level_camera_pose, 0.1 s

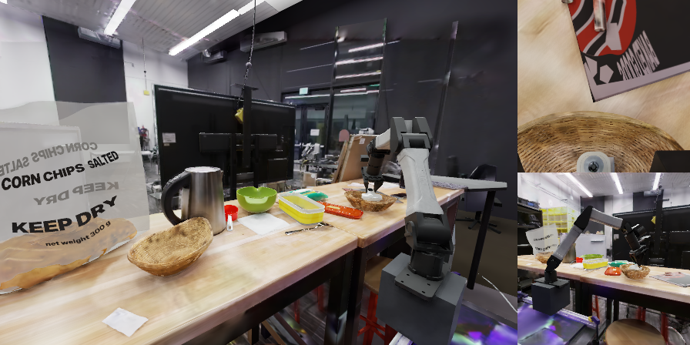R 560 242 953, 17 85 50, 96 -3 -28, 30. Camera 327, 0 17 99, 100 -3 0
R640561488517585550596497472030

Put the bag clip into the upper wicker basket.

R639567489514585550596500474000
